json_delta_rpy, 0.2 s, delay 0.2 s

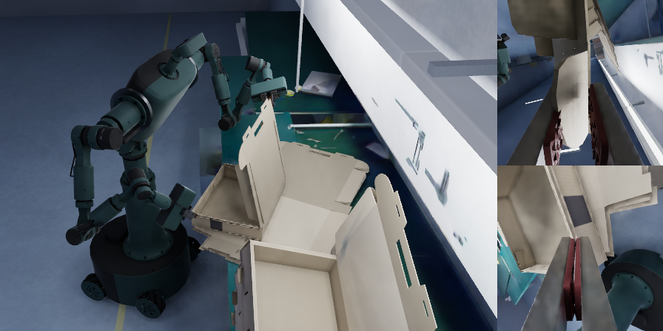R 277 -309 163, 28 62 -73, -29 -67 -68, 0. L 404 190 390, 37 -92 -16, 91 31 28, 12. Camera 910 -1477 1277, -28 78 -56, 94 34 0

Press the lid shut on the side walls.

{"left": {"position": {"x": -8.1, "y": -1.1, "z": -2.8}, "rotation": {"roll": 0.0, "pitch": -1.6, "yaw": -0.4}, "grip": 0.12}}
